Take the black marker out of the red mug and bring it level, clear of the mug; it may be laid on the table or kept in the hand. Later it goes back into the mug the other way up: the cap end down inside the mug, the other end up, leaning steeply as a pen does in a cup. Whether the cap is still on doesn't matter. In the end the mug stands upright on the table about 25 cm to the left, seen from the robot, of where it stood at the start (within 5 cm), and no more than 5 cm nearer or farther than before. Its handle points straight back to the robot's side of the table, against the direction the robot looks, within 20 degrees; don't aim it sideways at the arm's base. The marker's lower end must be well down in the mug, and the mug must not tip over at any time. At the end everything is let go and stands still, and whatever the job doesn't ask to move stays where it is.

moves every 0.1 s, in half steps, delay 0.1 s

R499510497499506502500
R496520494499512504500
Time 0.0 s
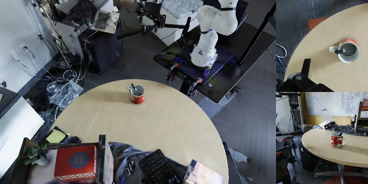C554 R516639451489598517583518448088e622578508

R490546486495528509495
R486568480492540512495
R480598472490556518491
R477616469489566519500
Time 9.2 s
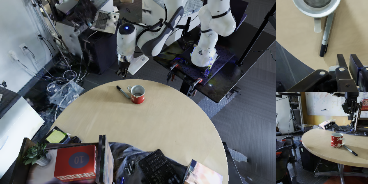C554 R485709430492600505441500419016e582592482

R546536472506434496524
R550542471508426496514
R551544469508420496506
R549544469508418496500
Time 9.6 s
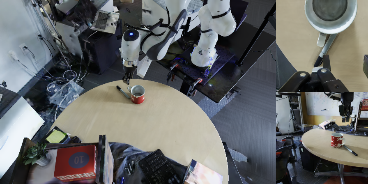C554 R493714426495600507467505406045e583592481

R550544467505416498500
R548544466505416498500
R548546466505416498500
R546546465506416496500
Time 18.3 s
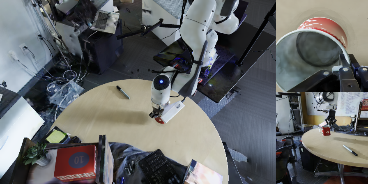C554 R537737381508599508423512437005e587604456

R514530477498530495495
R504522482498518495495
R499514485498512495495
R498506487498508495495
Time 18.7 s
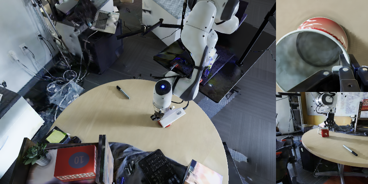C554 R539743379509599508415512448005e587606453

R500506487498508495495
R502506488498506495495
R502506488498506495495
R502506488498506495495
R502506488498506495495
R502506488498506495495
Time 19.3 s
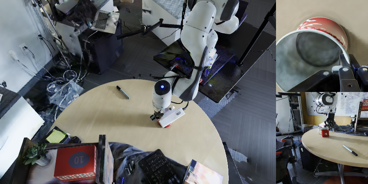C554 R539743379510599508415512449005e586607453

R501506490
R503504492
R504504495
R505502498
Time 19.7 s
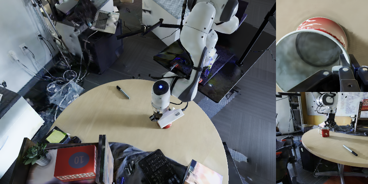C554 R539743377511599506413513452005e586607453

R504502499
R506502502
R505502504
R505502504
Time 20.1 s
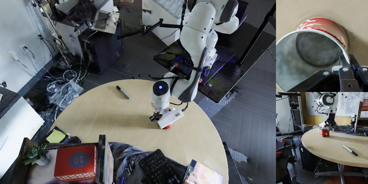C554 R539743377511599506413513452005e586608452

R504502506
R504502506
R504502506
R502502505
R502502505500498500531
R502502505500498500531
R502500505500498500530
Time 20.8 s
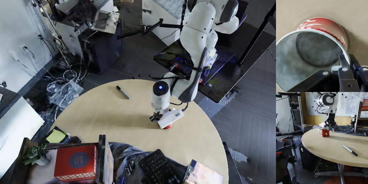C554 R539743377512599506414513451011e586608452

R497492503500500500520
R492472499499500502511
R490460499
R482436502
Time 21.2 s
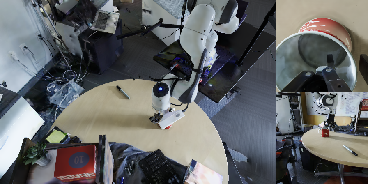C554 R540745377512599507414514451036e586608452

R476414508
R454408533501496504509
R434408555502492507509
R412434586503488510508
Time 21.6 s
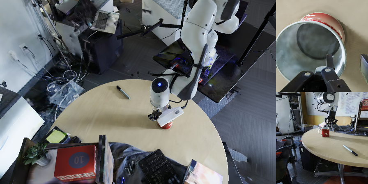C554 R536736378511599506414513450042e587605454

R399460611504486512500
R393488628504484514500
R393504634504484514500
R395516630503484516500
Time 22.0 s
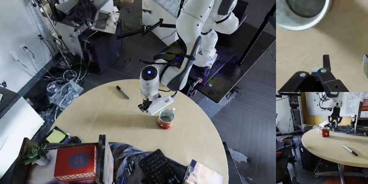C554 R521732391507599508417510445046e585602460

R397520625502482518500
R399526619502482518500
R398530615502482518500
R403540606502482518500
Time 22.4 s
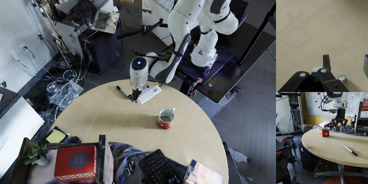C554 R505736410501600510421506439046e581602464

R408550597501482515500
R430548573502486513500
R448542550502488511500
R468524525501490509500
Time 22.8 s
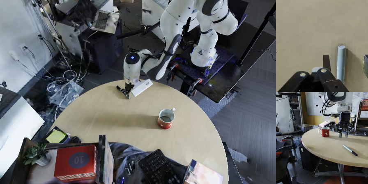C554 R493743425495599510424503435046e576604466

R483510507500492506500
R487498500500494506500
R487494500500496506500
R487492500500496506500
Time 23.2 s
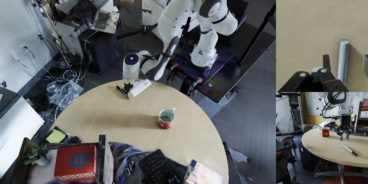C554 R491746427494599510425502433046e574606466

R487492500500496506500
R489494500
R496496501
R497496501
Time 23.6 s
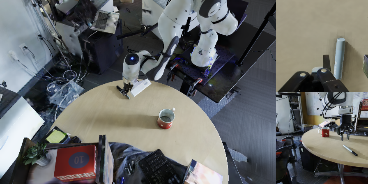C554 R490746426491599510427501431046e574606466

hold
R504498499
R504498499
R504498499
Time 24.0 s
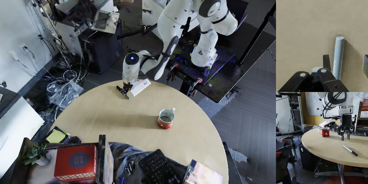C554 R489746427491599510427500432046e573606466

R504496501
R504496501
R504498501
R503498503
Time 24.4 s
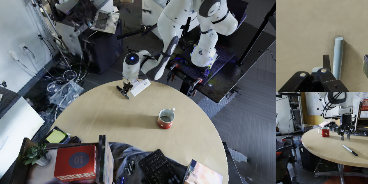C554 R489745426491599510427500432046e573606466

R503500503
hold
hold
hold
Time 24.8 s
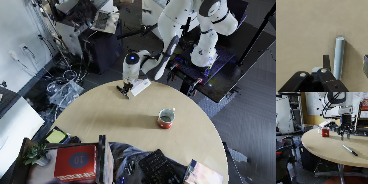C554 R490745426491599510427500432046e574606466

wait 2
R498508499
R497516501
R496536501
R493550502
R492556499
R490558499500502500500
